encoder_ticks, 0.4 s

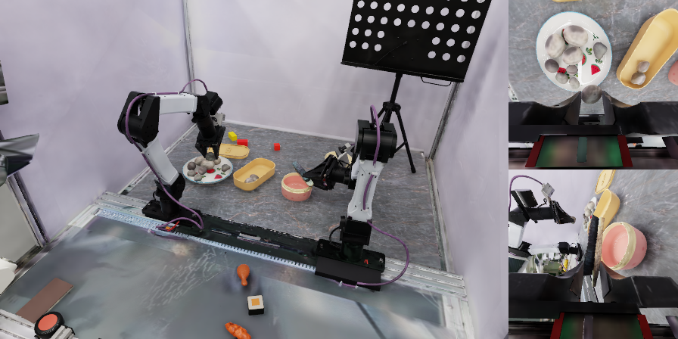R joints 4 91 20 44 -65 41, 246 -119 104, 30 94 -18, 33 -28 -90, 32. L joints -11 71 53 -49 -4 -15, 244 256 123, 39 -2 -92, 7 -100 5, 42. Camera -778 -256 817, 79 26 -56, 32 -95 0
2096,3087,2278,2547,1303,2517,32,1918,2854,2648,1490,2003,1873,42

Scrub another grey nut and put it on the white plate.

2096,3087,2278,2547,1303,2517,0,1878,2900,2522,1632,1892,1668,0
